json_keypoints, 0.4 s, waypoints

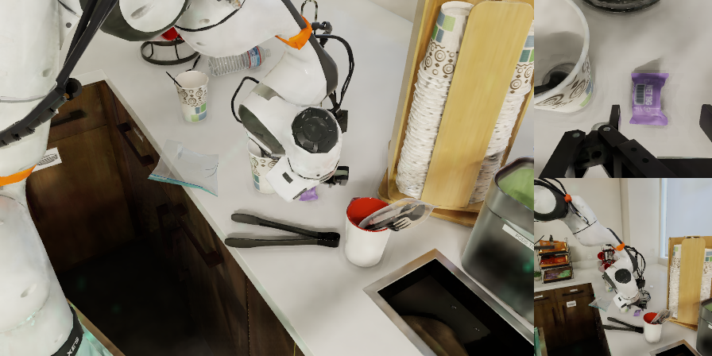R 585 -41 59, 48 33 -81, 57 -82 0, 74. Camera -74 -494 768, 56 50 -66, 66 -75 0
{"arm": {"points": [526.6, -80.6, 156.3, 557.9, -1.8, 59.2, 611.1, -79.3, 59.0]}}

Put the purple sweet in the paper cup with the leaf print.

{"arm": {"points": [551.8, -59.6, 111.6, 590.5, 9.2, 14.1, 630.7, -51.9, 14.4]}}
